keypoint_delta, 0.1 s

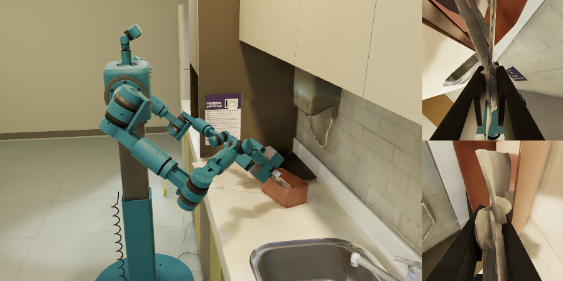R 296 745 1583, 52 67 53, -65 71 -27, 9. L 255 738 1656, 61 26 -75, 65 -71 28, 9. Camera 884, 0 34 94, 100 0 0

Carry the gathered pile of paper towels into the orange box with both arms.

R500500500496504498504496502 L500500500496505498504495502
